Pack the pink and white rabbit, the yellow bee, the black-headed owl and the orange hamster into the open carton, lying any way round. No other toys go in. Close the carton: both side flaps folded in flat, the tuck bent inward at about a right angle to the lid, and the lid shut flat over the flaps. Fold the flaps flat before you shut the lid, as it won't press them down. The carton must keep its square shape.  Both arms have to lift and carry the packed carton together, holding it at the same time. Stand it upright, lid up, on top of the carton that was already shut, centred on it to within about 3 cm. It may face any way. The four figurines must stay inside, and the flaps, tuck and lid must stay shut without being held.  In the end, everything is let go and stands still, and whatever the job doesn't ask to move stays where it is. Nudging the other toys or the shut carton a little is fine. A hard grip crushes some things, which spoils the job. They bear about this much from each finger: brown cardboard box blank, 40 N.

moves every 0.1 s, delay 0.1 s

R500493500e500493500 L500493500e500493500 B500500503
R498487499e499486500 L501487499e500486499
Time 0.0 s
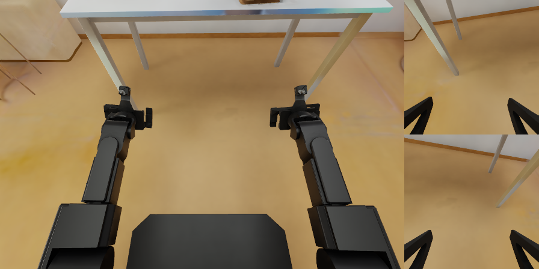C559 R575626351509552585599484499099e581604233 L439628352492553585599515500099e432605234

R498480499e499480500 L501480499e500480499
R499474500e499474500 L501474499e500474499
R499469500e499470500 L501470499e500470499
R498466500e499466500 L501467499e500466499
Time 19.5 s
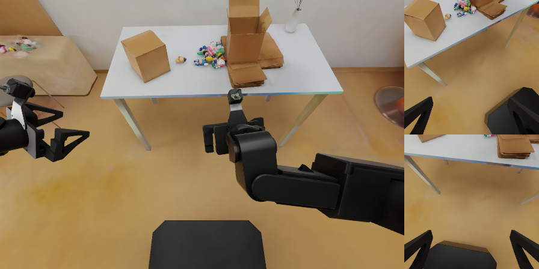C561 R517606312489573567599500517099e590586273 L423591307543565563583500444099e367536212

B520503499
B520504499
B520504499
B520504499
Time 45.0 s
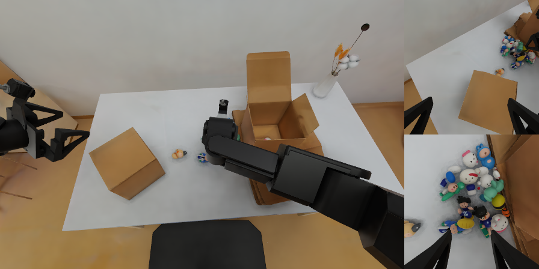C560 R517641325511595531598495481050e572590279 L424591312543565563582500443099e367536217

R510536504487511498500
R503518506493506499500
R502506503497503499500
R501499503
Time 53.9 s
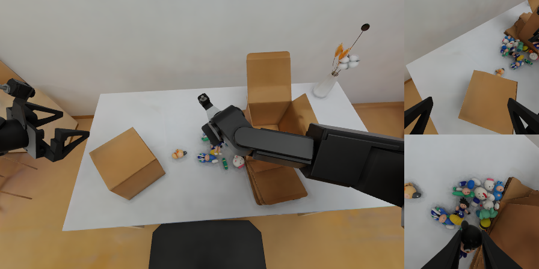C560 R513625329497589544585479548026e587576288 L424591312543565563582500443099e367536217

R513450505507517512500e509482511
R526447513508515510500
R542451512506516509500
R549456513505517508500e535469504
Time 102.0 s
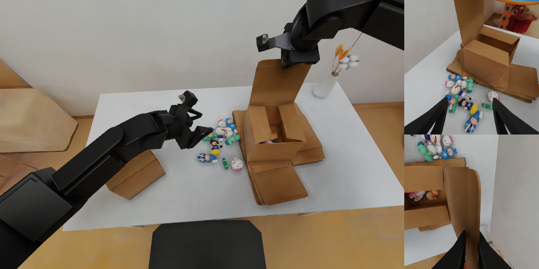C560 R558587357502595532498468595012e616529292 L504608323577547543549497413058e405588255

R499502498513499500500
R497505491515497501500
R496509488516497501500
R494508487517497502508
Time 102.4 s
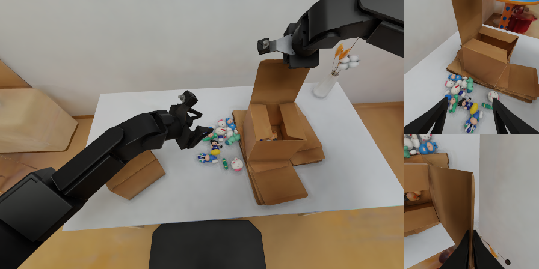C560 R560586359505585552498448586004e619531289 L504608323577547543550497413058e405588255

R493507486517497502508
R495509485516497502512
R495510486516497502508
R496510488516498502507
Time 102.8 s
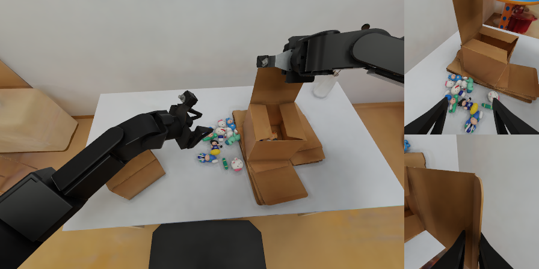C560 R560587358503567574496426567017e623538283 L504608323577547543550497413058e405588255

R496510489515498501500
R496510490515498501500e503515489
R497510491516498501500
R499512490515498500500
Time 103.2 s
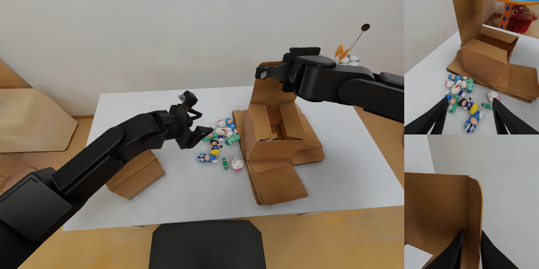C560 R559586359501543590497410543021e625544278 L504608323577547543550497413058e405588255

R499515491514498501500
R501515493513499500500
R504517495512501500500
R503519495505501500500
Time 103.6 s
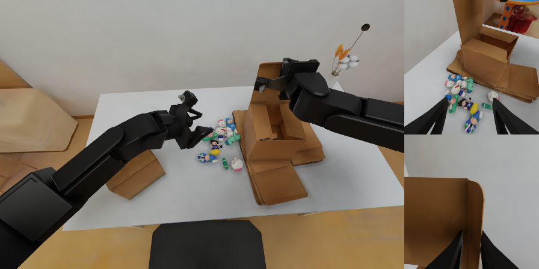C560 R559585358499518598496402518021e624550275 L504608323577547543550497413058e405588255

R500522495
R499511493496500500512
R499502491495500500512
R497499492496500501507
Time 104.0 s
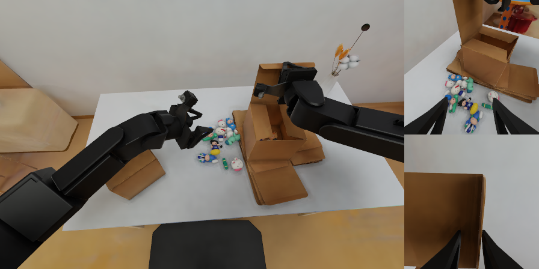C560 R560589357500516599495401516029e624553275 L504608323577547543550497413058e405588255

R497496494
R499498497
R500498498
R500498498
R500498498
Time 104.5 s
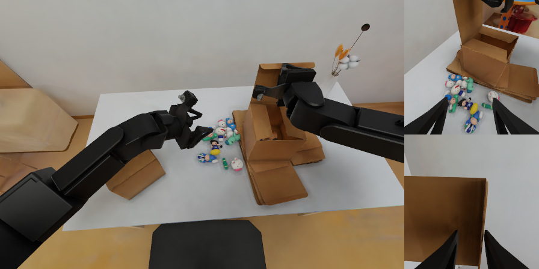C560 R559589356500519598496402519033e624553275 L504608323577547543550497413058e405588255

R500498498
hold
hold
hold
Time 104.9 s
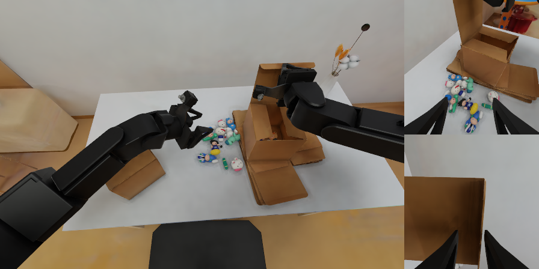C560 R558589355499519598496402519033e624552274 L504608323577547543550497413058e405588255

hold
R501502498496500500516
R503503496493501501516
R504498496492501501524
R504497498490501500516
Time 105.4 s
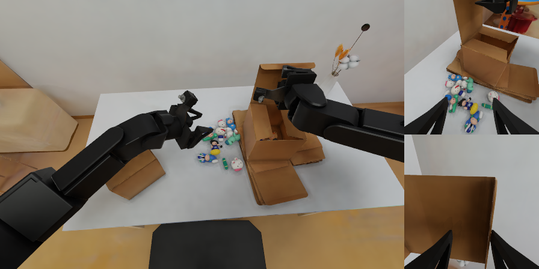C560 R559592353500528596497404528051e625551274 L504608323577547543550497413058e405588255

R503494499487501500522
R502492500484501500515
R501489500482500500521
R501488501479501500514
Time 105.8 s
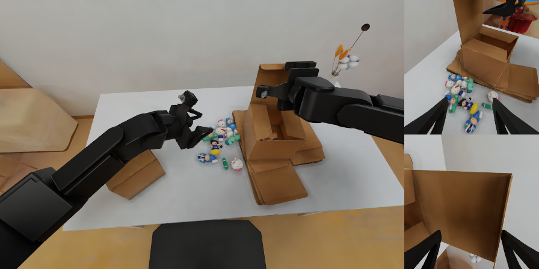C560 R560594350501552585498415552080e626546275 L504608323577547543550497413058e405588255

R501487503479501499517
R501487507480501500510
R503489513480502500506
R502490516480502499500
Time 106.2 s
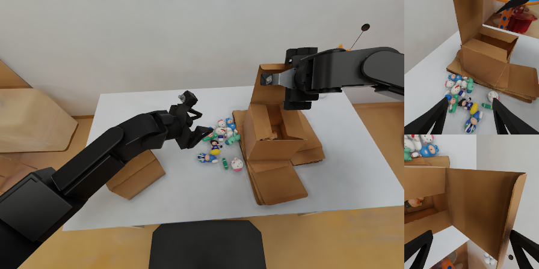C560 R560593346500580560498440580099e626537280 L504608323577547543550497413058e405588255

R503495515480503499500
R503501512479503499500
R505507505481503498500
R505515497483503498500
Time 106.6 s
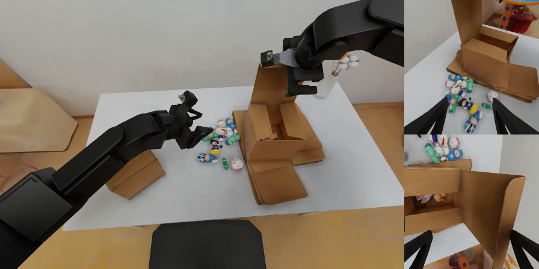C560 R559590348499594533499467594099e621531287 L504608323577547543550497413058e405588255

R505514486489502498500
R505515478493501497500e503493498
R503517468495500498500e508494493
R505519462495498497500
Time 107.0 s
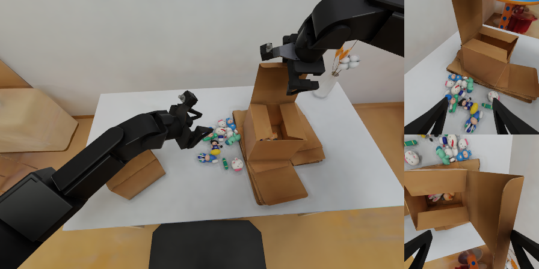C560 R559589346500597525503475597100e620528289 L504608323577547543550497413058e405588255

R504523457496498497500
R503528454497499498500
R503535451499498498500
R503540451499498498500e512513483
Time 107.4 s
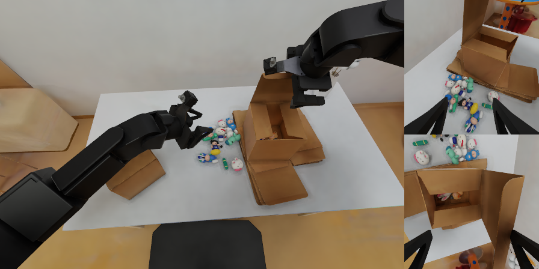C560 R559591334501596527502473596100e625527283 L504608323577547543550497413058e405588255

R502537455501498499500e510512485
R500526466507497499500
R497530468507498501500
R497536467505498501500
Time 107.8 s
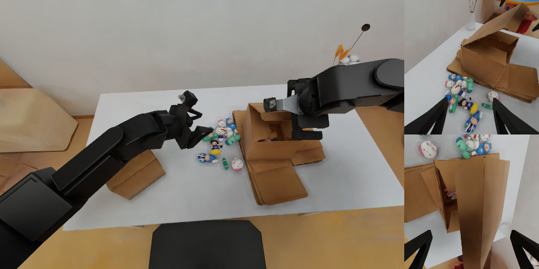C560 R561603322503593536501464593100e629533277 L504608323577547543550497413058e405588255

R498535472504498500500
R499534477504499500500
R500531482503499500500
R500530483501499500500
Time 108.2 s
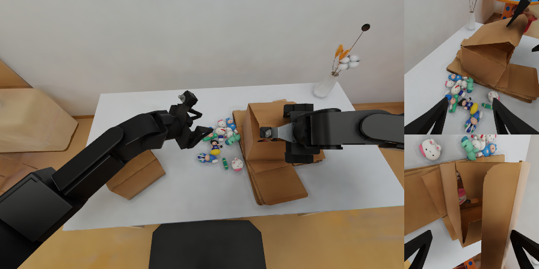C560 R561615314502589545500455589100e630541273 L504608323577547543550497413058e405588255

R501525489502500499500
R501523492501500499500
R503522495501500499500
R502521497
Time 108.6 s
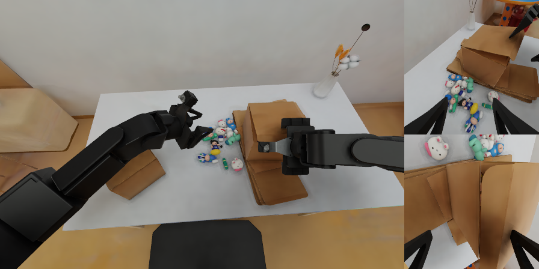C560 R561622311502588548500452588100e629545271 L504608323577547543550497413058e405588255

R500520497
R500518498
R500517499
R501518499
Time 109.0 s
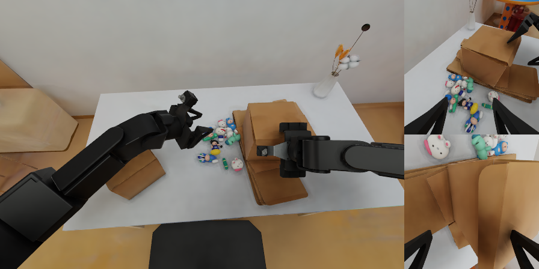C560 R561626311502587549501451587100e629548271 L504608323577547543550497413058e405588255

R500515498
R500510498
R500507498
R500506498
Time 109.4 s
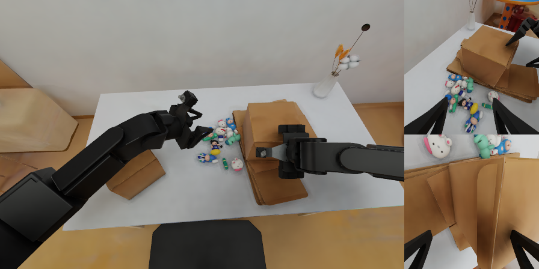C560 R562629311502587548500452587100e628549271 L504608323577547543550497413058e405588255

R500505498
R500505498
R500504498
R501504498
